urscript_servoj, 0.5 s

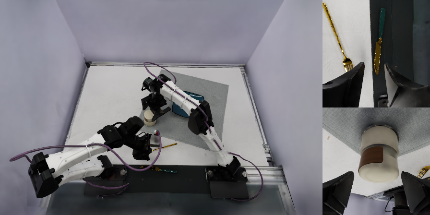R joints 46 145 142 -84 -7 99, 308 95 90, -6 13 -99, -79 -61 -3, 81. L joints -53 53 37 -40 35 23, 63 86 129, -17 -72 -68, -98 2 21, 33. Camera -178 33 962, 52 0 -86, 1 -100 1
servoj([0.8018, 2.5238, 2.4819, -1.4725, -0.1281, 1.7204]) # right
rq_move(2) # right
servoj([-0.9194, 0.9284, 0.6537, -0.6976, 0.6029, 0.3999]) # left
rq_move(153) # left

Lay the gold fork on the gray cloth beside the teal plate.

servoj([0.8218, 2.1566, 2.0198, -1.2519, -0.1122, 1.7701]) # right
rq_move(1) # right
rq_move(155) # left
